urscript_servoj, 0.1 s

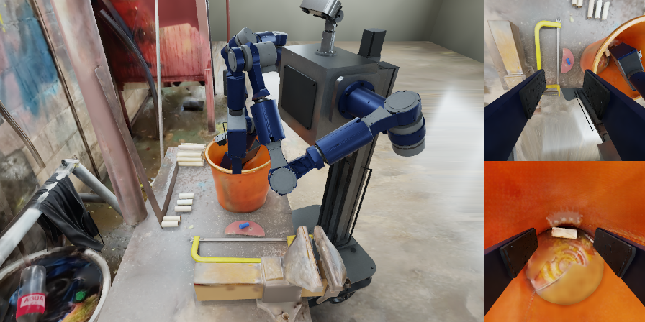R joints 6 128 -46 -62 112 74 156, 296 -106 99, 16 -40 -90, -91 -42 2, 74. L joints -150 -97 127 -106 -65 139 -68, 369 174 350, -4 -14 -99, -30 -94 14, 50. Camera 582 817 820, -28 -78 -56, -94 34 0
servoj([0.1064, 2.2280, -0.7990, -1.0813, 1.9610, 1.2928, 2.7213]) # right
rq_move(37) # right
servoj([-2.6199, -1.6986, 2.2236, -1.8467, -1.1327, 2.4265, -1.1843]) # left
rq_move(108) # left

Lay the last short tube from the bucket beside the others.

servoj([0.0330, 2.2819, -0.9180, -1.0698, 1.9661, 1.1842, 2.7502]) # right
rq_move(35) # right
servoj([-2.6205, -1.7080, 2.2311, -1.8410, -1.1300, 2.4242, -1.1916]) # left
